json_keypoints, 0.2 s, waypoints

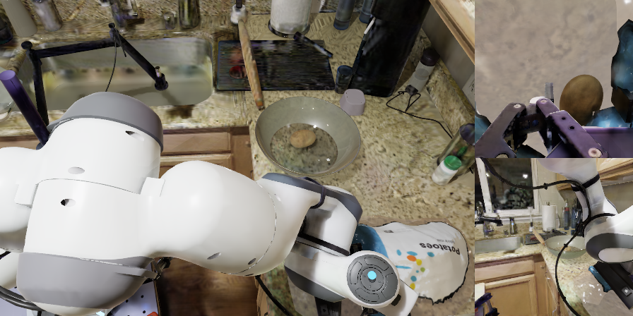R 601 -179 38, 34 22 -91, 15 95 28, 63. Camera 251 -358 863, 17 57 -80, 96 -29 0
{"arm": {"points": [560.0, -205.1, 147.3, 594.9, -218.5, 26.0, 607.4, -140.0, 49.2]}}

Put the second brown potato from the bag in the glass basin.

{"arm": {"points": [566.4, -206.1, 140.8, 601.3, -219.3, 19.3, 614.2, -140.4, 43.0]}}
